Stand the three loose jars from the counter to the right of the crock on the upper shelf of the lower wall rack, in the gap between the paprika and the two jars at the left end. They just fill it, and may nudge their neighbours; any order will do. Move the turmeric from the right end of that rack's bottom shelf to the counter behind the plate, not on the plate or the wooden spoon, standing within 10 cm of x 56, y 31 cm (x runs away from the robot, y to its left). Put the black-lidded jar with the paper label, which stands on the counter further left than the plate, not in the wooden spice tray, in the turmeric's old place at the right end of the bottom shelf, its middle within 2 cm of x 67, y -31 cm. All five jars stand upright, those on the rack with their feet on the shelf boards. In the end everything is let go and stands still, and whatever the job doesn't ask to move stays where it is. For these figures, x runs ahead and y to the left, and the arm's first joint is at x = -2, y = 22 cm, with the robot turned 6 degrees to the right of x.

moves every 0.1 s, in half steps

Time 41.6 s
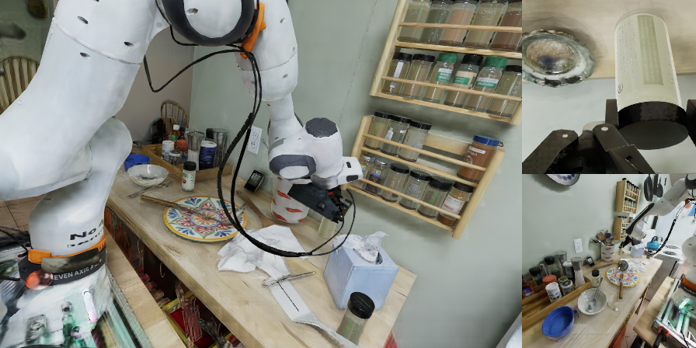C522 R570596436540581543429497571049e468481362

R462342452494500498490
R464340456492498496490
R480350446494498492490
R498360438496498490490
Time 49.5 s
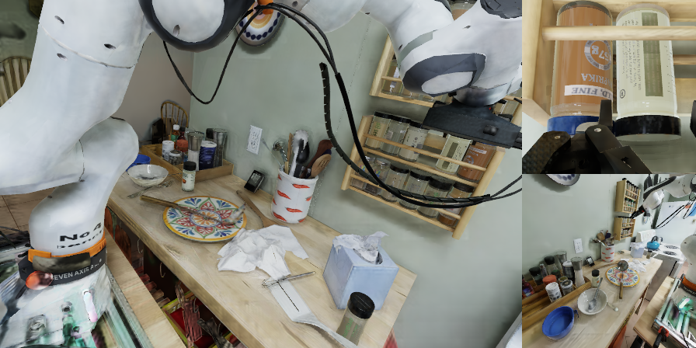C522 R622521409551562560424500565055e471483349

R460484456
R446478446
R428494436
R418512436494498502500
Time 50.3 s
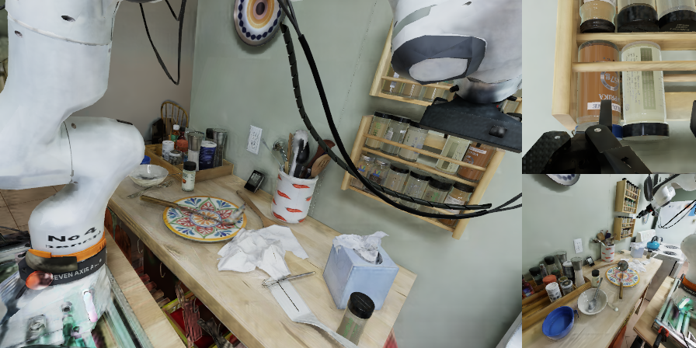C522 R610520393551561560425499566055e458476347

R424568454490500504500
R438554462490500504500
R438558460490502504500
R438562460490502504500
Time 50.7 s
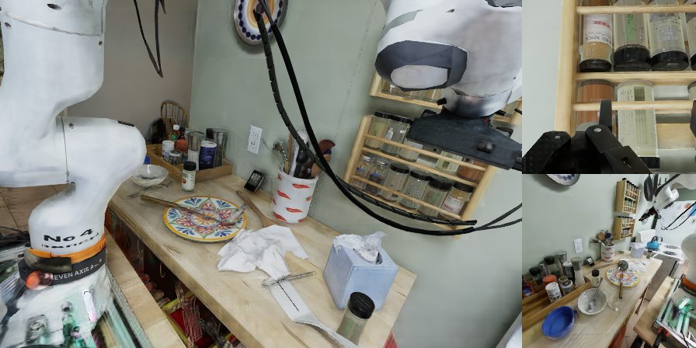C522 R603527386550564558425499566055e452473350

R432572456490502504500
R444558464490502504500
R444560462490502504500
R442562460490502504500
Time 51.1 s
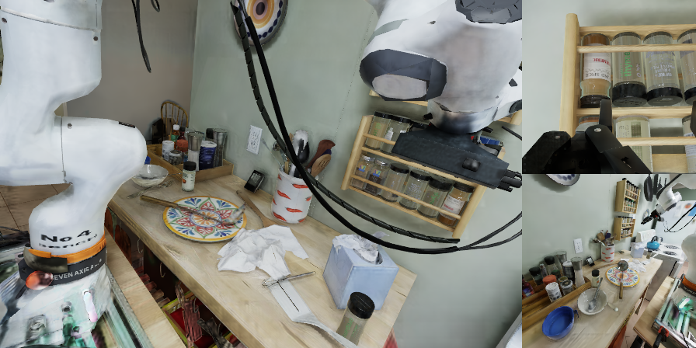C522 R597535381549566556426499567055e448471353

R436570454490502504500
R446558462492502504500
R444560460492502504500
R442562458492502504500
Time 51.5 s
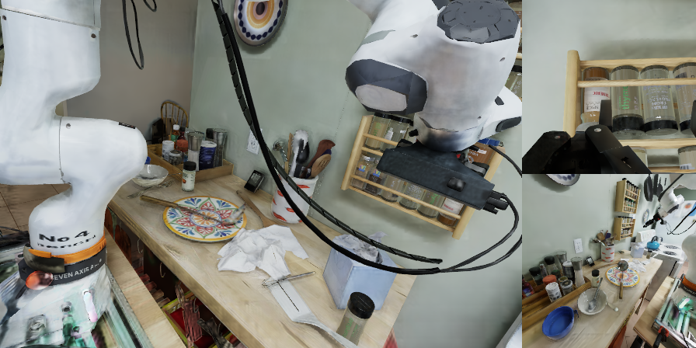C522 R590543375548569554426498568055e445470357

R438570450490502504500
R448556460492502504500
R446556458492502504500
R444558454492502504500
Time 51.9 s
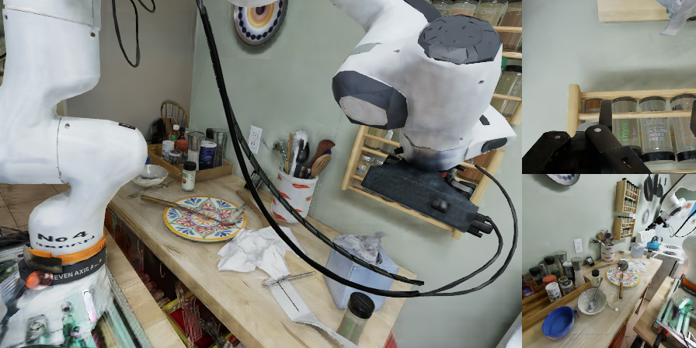C522 R584551369547571552427498568055e443469360

R438566448490502504500
R448554458492502502500
R446556456492502502500
R444558454492502502500
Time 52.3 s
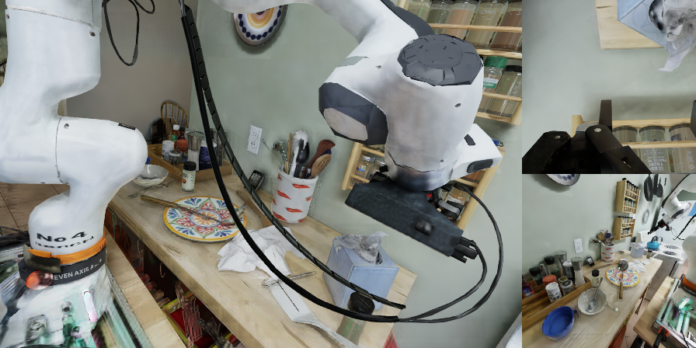C522 R578559363546574549428499569055e442469362

R438566446492502504500
R450552458494502504500
R448554456494502504500
R446556454494502502500
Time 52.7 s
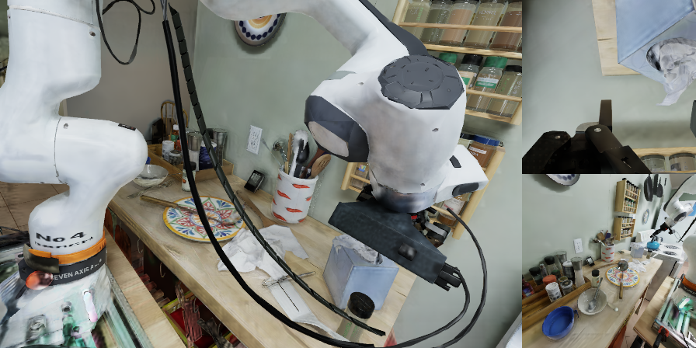C522 R572566357544576547428498570055e441469363

R440564448492502502500
R450552458494502502500
R450554456492502502500
R448556452492502502500
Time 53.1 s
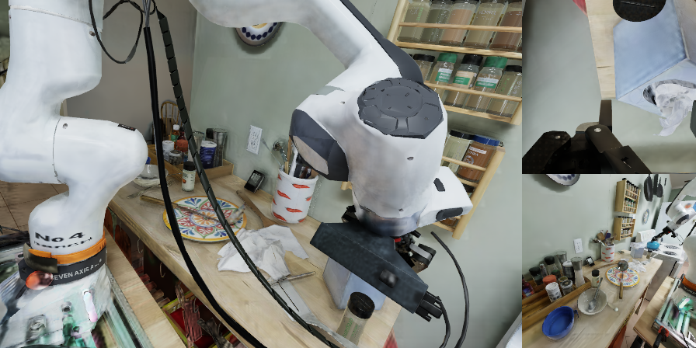C522 R565574351542578546429498570055e441469363

R446562448492502502500
R454554454492504502500
R458550456492504502500
R464544462492504500500
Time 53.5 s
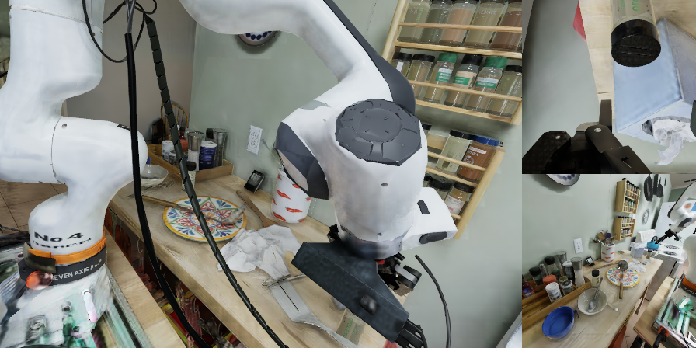C522 R559580345541580544429498571055e441469362

R468542466492502500500
R470538468494502500500
R474534472
R478530474
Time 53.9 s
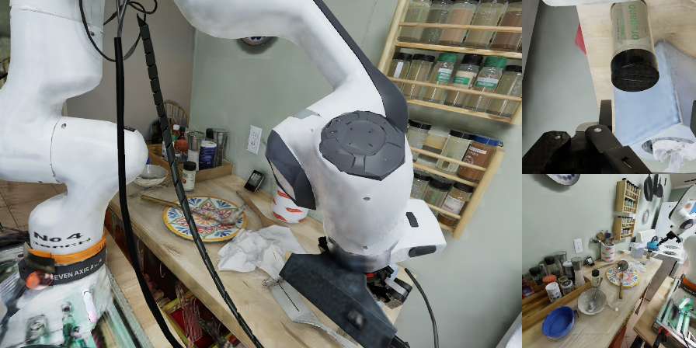C522 R556584342540581542430498571055e441469362

R482528478
R484526478496502498500
R484528480
R484528480
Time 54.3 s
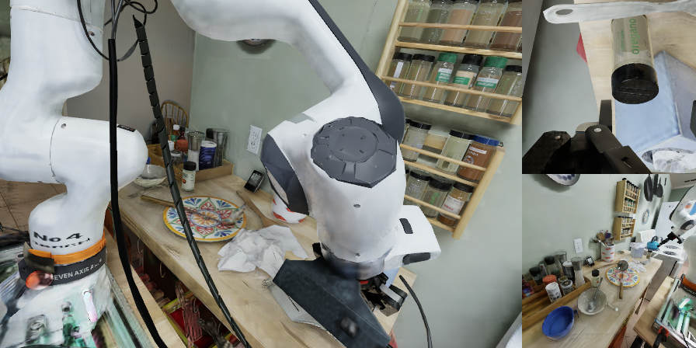C522 R554586340540582541430499571055e441469361

R488524482
R492520486
R496516488
R496514490
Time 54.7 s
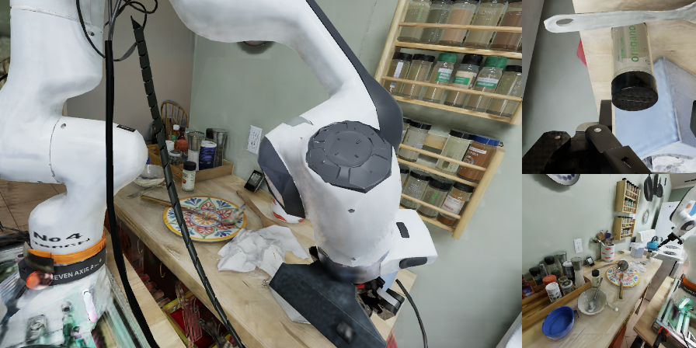C522 R553587340540582541430499571055e441469361

R496514490
R496514490
R496514492
R498510496
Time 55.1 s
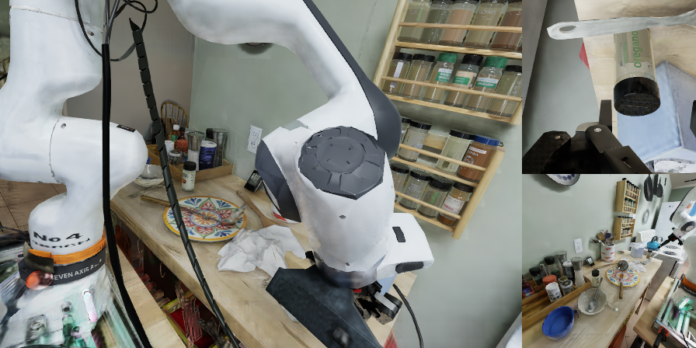C522 R553589338541582540430500572055e441469360

R500504498
hold
hold
hold
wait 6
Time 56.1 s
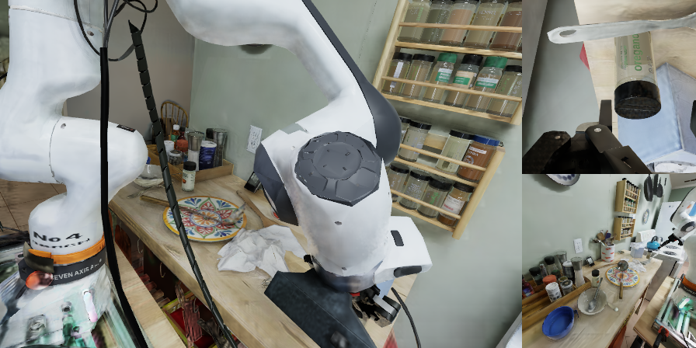C522 R553589338541582540430500572055e441469359

R516518518498500502512
R532538534498500502512
R538550544500500502509
R540556546
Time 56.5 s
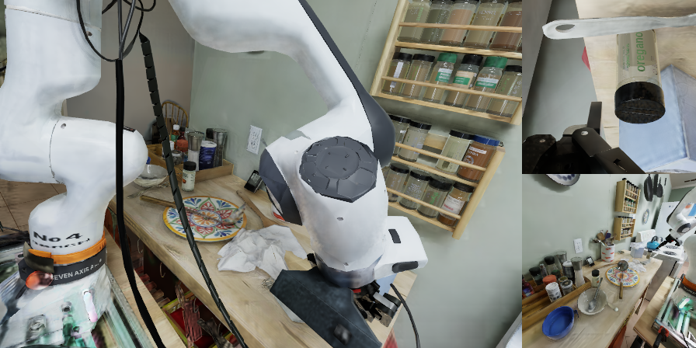C522 R556593342542583538430503572068e443469356

R538554540506500504500
R538548532506500502500
R536540528506500502500
R532534524506500502500
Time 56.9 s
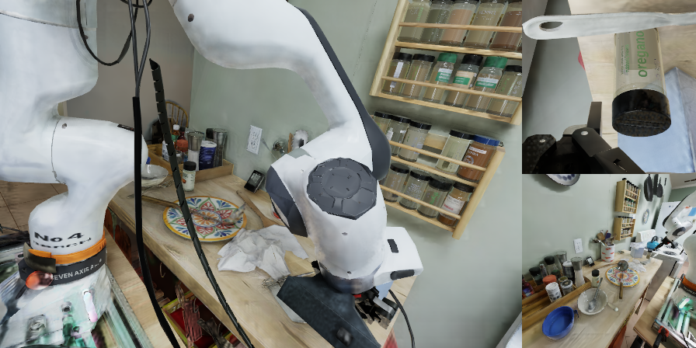C522 R559599346542582538430502572068e447471346

R528528522
R524524520
R520522516
R518522514
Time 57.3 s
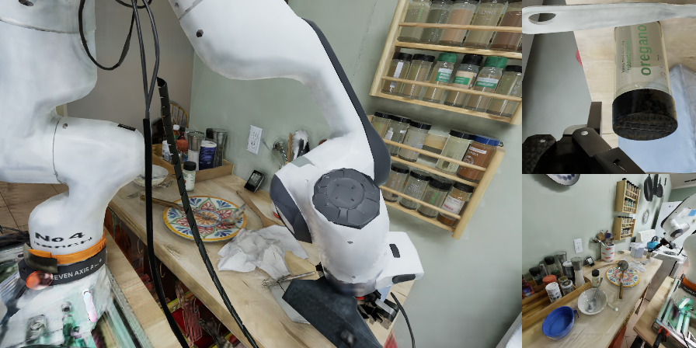C522 R562601349542582539430502572068e450473340

R518522514
R516522512
R512518508
R510516504
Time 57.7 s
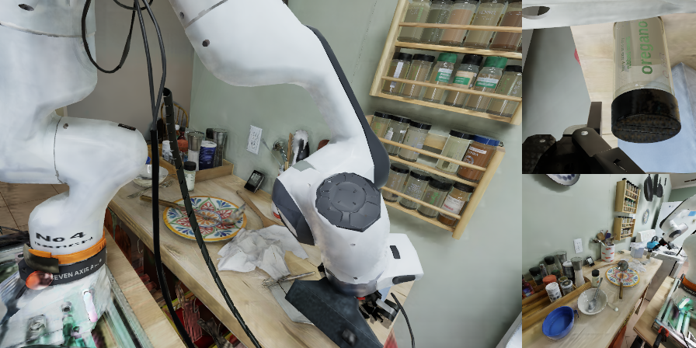C522 R564603350542582539430501572068e452475338

R506512500
R506510500
R504510500
R504510502
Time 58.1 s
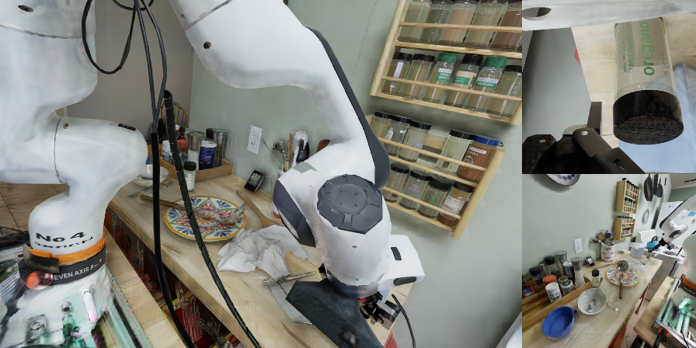C522 R564603350542582539430501572068e452475337

R504510502
R504506502
R502504500
hold
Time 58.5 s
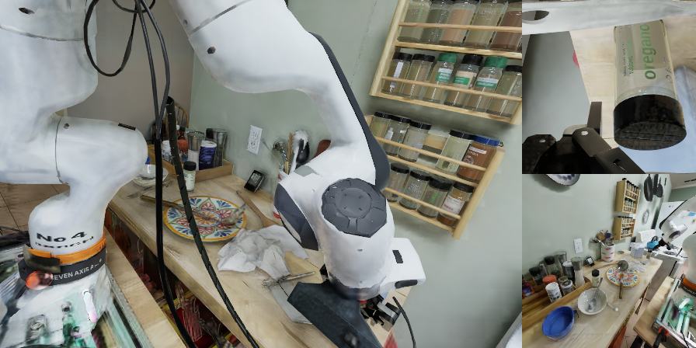C522 R564604351541582540430500572068e453476336

hold
hold
hold
hold
R500498500500500500460
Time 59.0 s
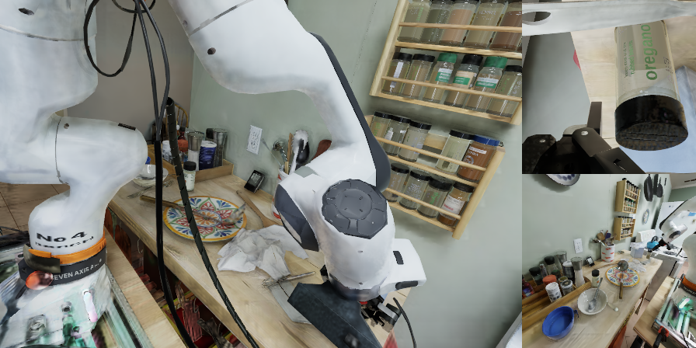C522 R564604350541582540430500572066e453476336

R500498500500500500460
R498498500500500500460
R498498500500500500468
R498500500500500500476
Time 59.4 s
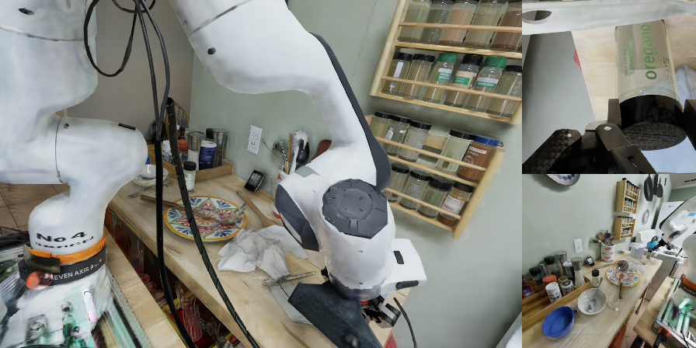C522 R565604350541582540430500572046e453476336

R498500500500500500476
R498500500500500500476
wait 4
R498454500
R498408500
R496364500
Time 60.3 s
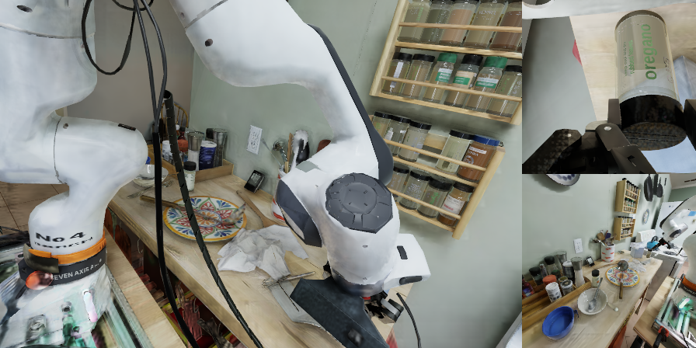C522 R565599351541581542430499571046e451474340

R494338496
R490330498494502502490
R486332500492502502490
R488336508492502502490
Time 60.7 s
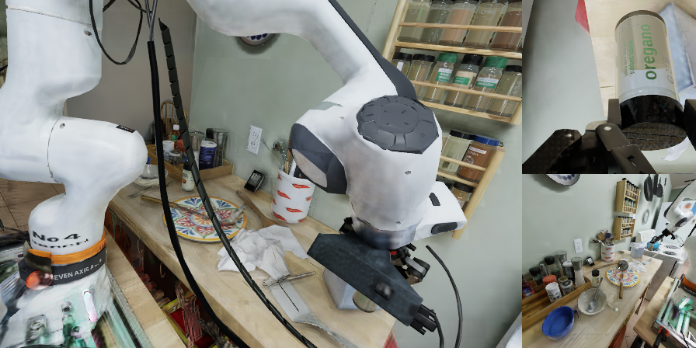C522 R565576350540581542429498571046e442469361

R494336512496502498490
R510340530502502494490
R526344550510500488490
R542358576518498482490
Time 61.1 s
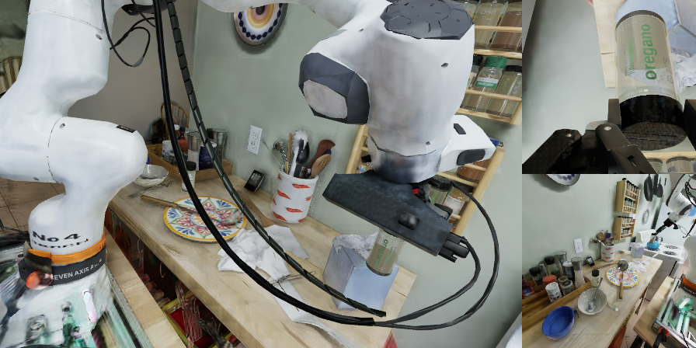C522 R567555353542581541429500571046e437471379

R553370596522496480490
R561380604526494478490
R565382608528494478490
R567380610530494476490
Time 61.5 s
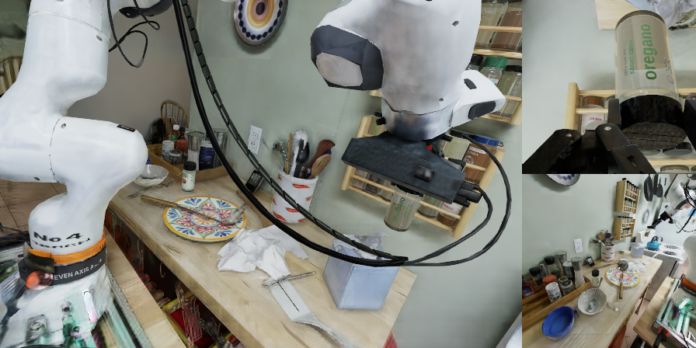C522 R575540367549572549428501570046e435471382

R569380610530492476490
R571380612530492476490
R573380612530492476490
R577380610532492476490
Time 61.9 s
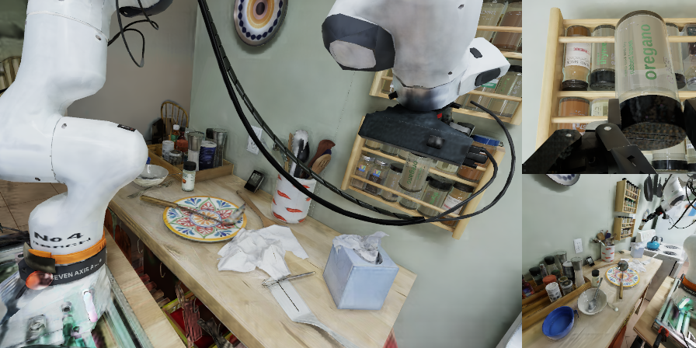C522 R584525382554562557427501568046e436471381

R579380610532492474490
R577394602530494478490
R571408590526494482490
R562424572522494486490
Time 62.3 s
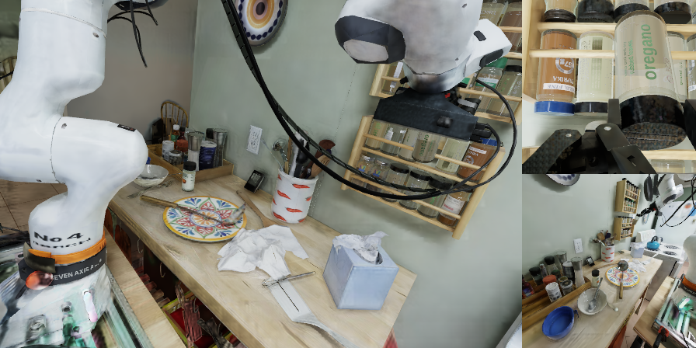C522 R593514396558551563426502567046e439470375

R556438560518494490490
R548450548514494494490
R542454542514494494490
R534454536514494494490
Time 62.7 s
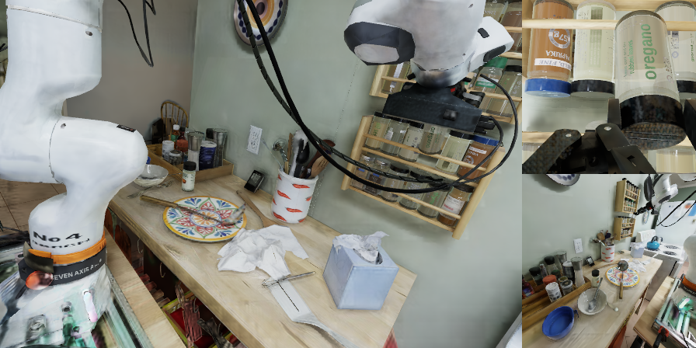C522 R599511403559550563426503567046e443470364

R530460530514494496490
R524468530514494496490
R522476532512494498490
R520480530510496498490
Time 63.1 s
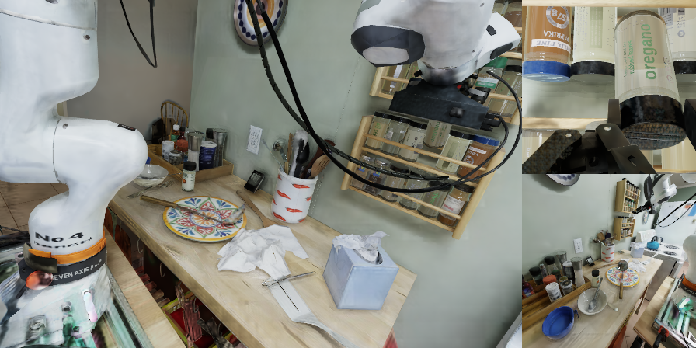C522 R602508405559547566425501566046e447471354

R520482528506496498490
R518482528506496498490
R516482524506496498490
R512484518506496498490
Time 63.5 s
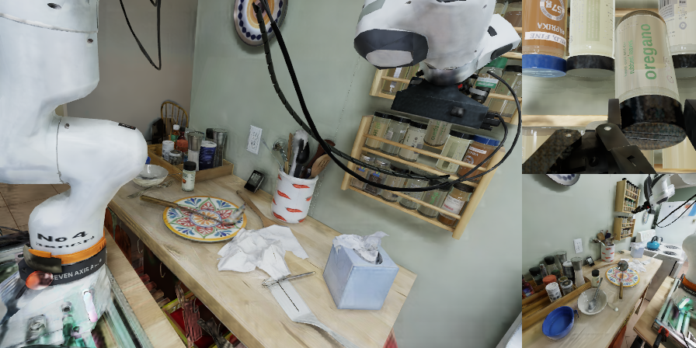C522 R604507408559546566425501566046e450472351

R510486514
R508486510
R508486510
R508486510
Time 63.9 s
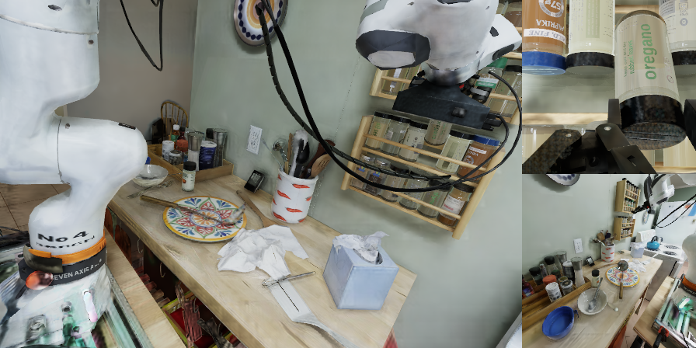C522 R604507408559545567424501566046e451472350

R506488510
R504492508
R502496504
hold
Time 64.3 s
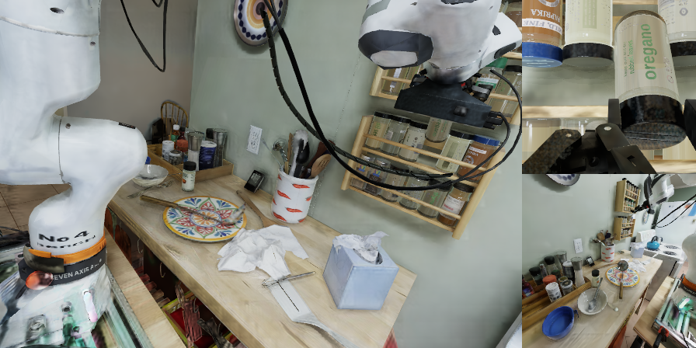C522 R605506409558544568424500565046e452473349

hold
hold
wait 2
R504516504496502502490
R508530510
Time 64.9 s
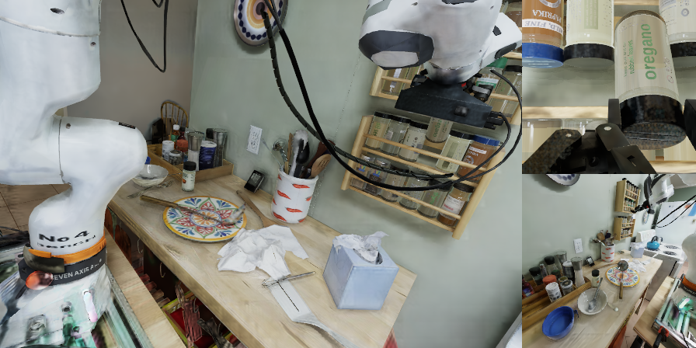C522 R606506409558545568424500565046e452473349

R512540516492502504490
R514544518492500506490
R514540516490500510490
R514530512490500510490
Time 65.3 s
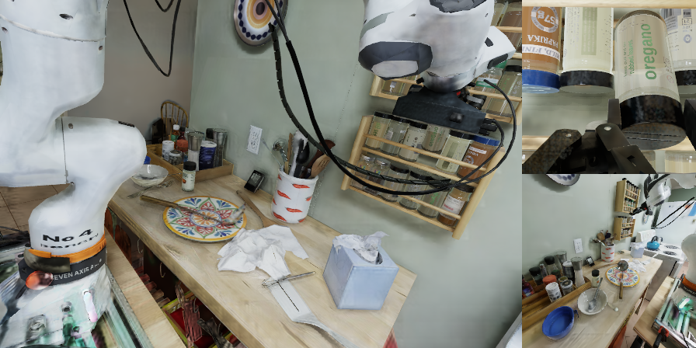C522 R607513412557550565424501565046e456474349

R514520510492500510490
R514514510492500510490
R512510510492500510490
R508508508492498510490
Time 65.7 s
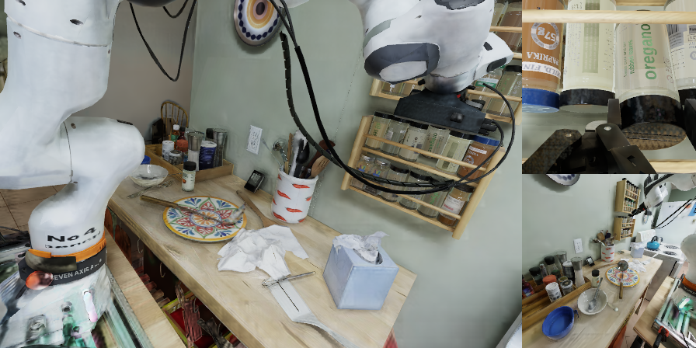C522 R609516414555556561425502566046e459476349

R506506508492498510490
R506504506492498510490
R506502504492498510490
R506500506492498510490
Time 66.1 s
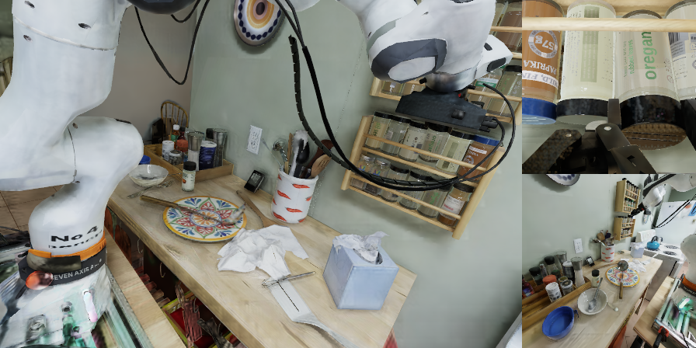C522 R610518415553562558425502566046e461477350

R506500504492498510490
R506500504492498512490
R506500504492498512490
R506500504492498512490
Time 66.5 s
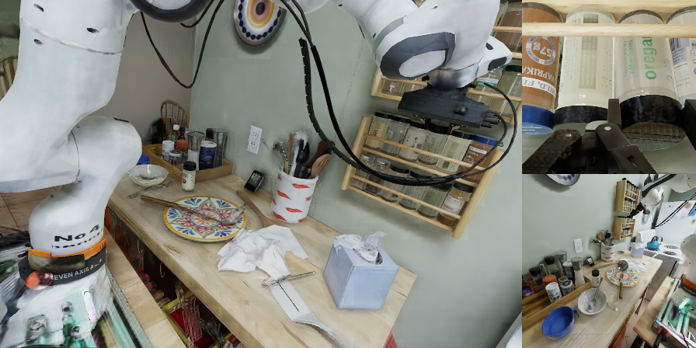C522 R611519416550567555425502566046e464478351

R506500504492498512490
R506498504492498510490
R506498502492498510490
R504496502492498510490
